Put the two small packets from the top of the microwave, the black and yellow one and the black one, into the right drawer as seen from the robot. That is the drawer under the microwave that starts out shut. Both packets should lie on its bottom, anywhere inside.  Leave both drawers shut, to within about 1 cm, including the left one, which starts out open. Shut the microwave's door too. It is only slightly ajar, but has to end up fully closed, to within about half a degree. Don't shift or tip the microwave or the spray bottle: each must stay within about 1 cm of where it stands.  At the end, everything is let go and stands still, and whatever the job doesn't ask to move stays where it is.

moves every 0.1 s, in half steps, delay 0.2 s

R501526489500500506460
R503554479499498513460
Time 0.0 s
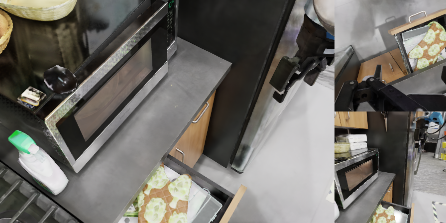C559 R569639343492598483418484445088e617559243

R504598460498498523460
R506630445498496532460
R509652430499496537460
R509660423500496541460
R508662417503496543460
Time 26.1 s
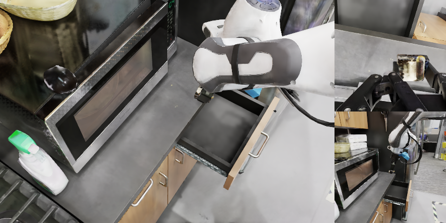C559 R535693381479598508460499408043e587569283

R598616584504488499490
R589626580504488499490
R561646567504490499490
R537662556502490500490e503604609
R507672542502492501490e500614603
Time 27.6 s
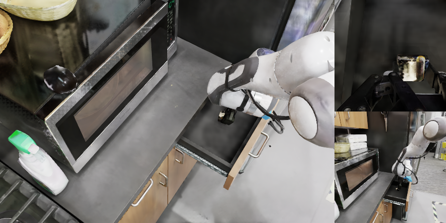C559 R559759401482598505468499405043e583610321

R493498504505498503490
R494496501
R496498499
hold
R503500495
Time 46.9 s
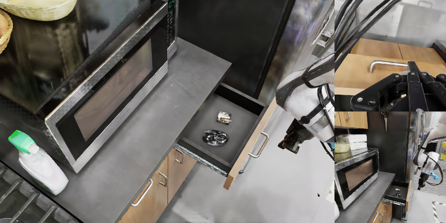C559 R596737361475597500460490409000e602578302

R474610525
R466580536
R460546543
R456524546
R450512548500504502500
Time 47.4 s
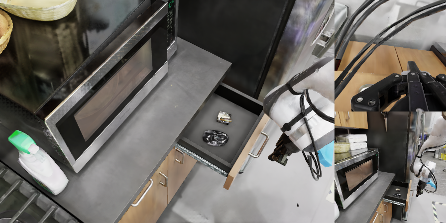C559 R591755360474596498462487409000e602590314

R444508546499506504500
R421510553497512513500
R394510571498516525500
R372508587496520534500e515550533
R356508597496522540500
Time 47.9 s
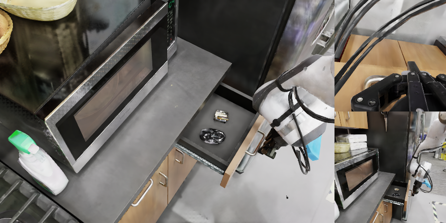C559 R585756366472596499461488409000e600593316

R352508600497524544500
R353508602497524546500
R355508601497524546500
R357510601497522546500
R375508592498520540500
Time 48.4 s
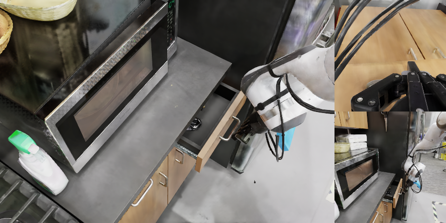C559 R562757381452588504454479414000e603602322

R393508581496516532500
R414508568497510521500
R428506556496508516500
R436506548496506509500
R438504541496504507500
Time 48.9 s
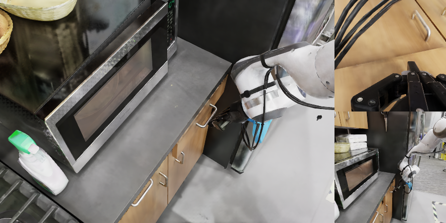C559 R544757394438578510451471418000e604612327

R450504531495502505500
R460502523495500503500
R473502515
R478502510
R480500509
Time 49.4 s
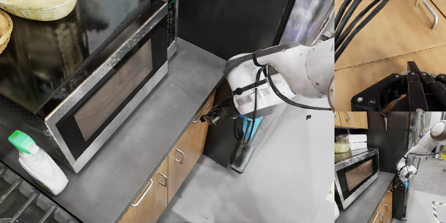C559 R538758399436576511450470419000e601616328

R480500509
R480500509
R479498507
R479498507
R481496507
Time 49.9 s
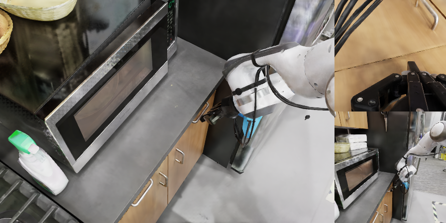C559 R537758399436576510450469419000e601617328

R483494506
R485490506
R487490505
R487488505
R487488505
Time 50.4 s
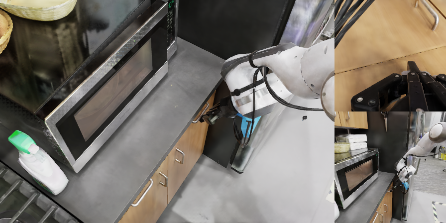C559 R537759400436577509450468420000e600618328

R487488505
R487488505
R487488505
R487488505
R487488505
R509490485
R531490467
R559490441
R588492415
R600472406
R601456404
R577410416
R555372424
R542338429500498494500
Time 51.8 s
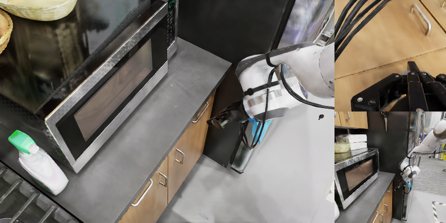C559 R545756394434574510450466420000e606612326

R539320428498498492500
R532320432498502492500
R526330433496504491500
R498366451498508490500
R473400468497512488500
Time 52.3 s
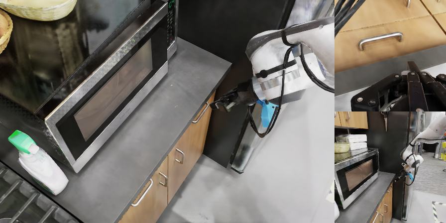C559 R543725394432572512451467419000e607591315

R443448488499516488500
R425484507501520487500
R418508527503524487500
R413516545505528488500
R423524555504526491500
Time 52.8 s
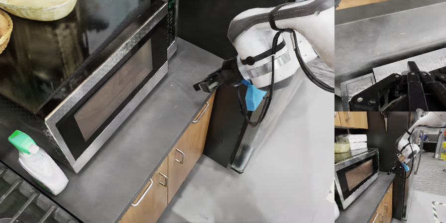C559 R526703395433572516446467422000e600580304

R435530560504524493500
R455538559502518493500
R472544561502514491500
R488546557503510489500
R496546555503508487500
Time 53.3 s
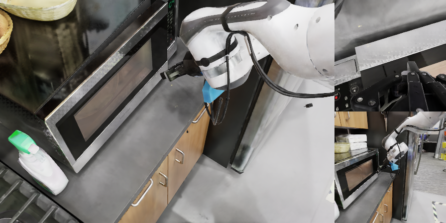C559 R503699403434571524439468428000e589586308

R512544538503508487500
R527540526503506489500
R534538520503506489500
R538536519503506489500
R534536520503506489500
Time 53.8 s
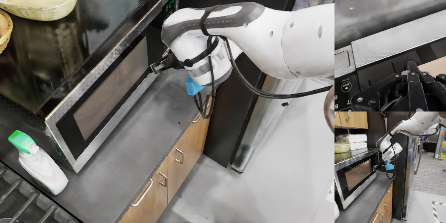C559 R494700409435572525438468429000e583592311

R530536519503506489500
R524534523503504489500
R517532525502504491500
R511530528502504493500
R504526530503504495500
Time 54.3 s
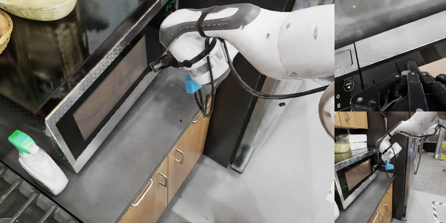C559 R495700411436573525436469429000e582593311

R500500500500500500500
hold
R509500494
R509500494
R525492483
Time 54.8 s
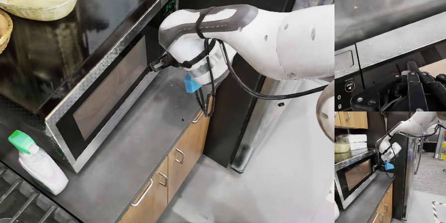C559 R495701411437574525436469430000e582593311

R542484471
R570472451500500500540
R597464436502500500540
R627464422501498496540
R648472410500498492540
R655480404499498490540
R652484401501498489540
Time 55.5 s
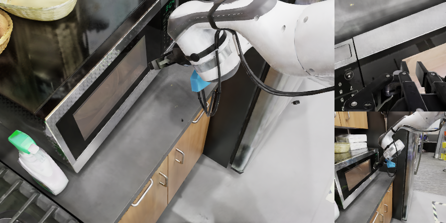C559 R499692407434570526437466430024e587586307

R635494407501498489540
R619502418501498489540
R595512434501498489535
R576520449501498489526
R564526461500500492518
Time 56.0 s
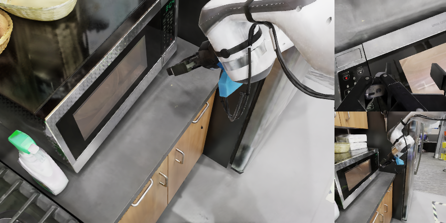C559 R514685398434571525437466430066e594575297

R559528466500500492509
R558530470500500492500
R559528472502500491500
R551524474502500493500
R537520476500500494500
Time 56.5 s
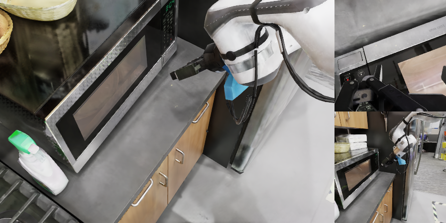C559 R517685395435572525437467430088e595572294

R520516480
R505510486
R499506494
R499504502
R500502506
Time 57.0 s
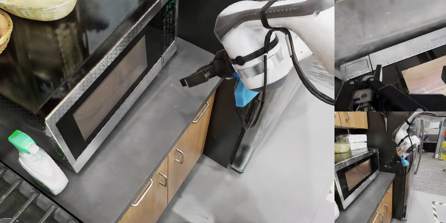C559 R523688391436573525436469430088e597571292

R500502508
R500502508
R498502507
R498502507
R497502505
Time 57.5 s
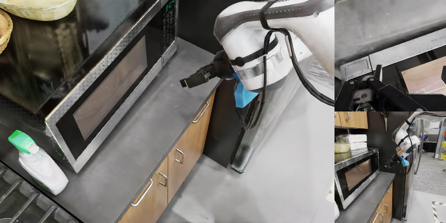C559 R523688391437573525436469430088e597571292

R497502505
R495502505
R495502505
R497502505
R497504503
R497504503
R499504502
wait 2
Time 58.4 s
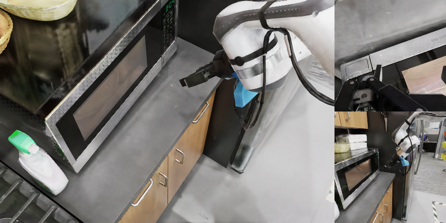C559 R522688392437573525436469430088e596571292

hold
hold
hold
hold
hold
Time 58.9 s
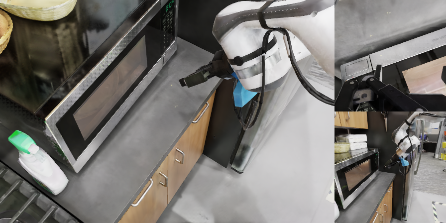C559 R522688392437573525436469430088e596571292

done
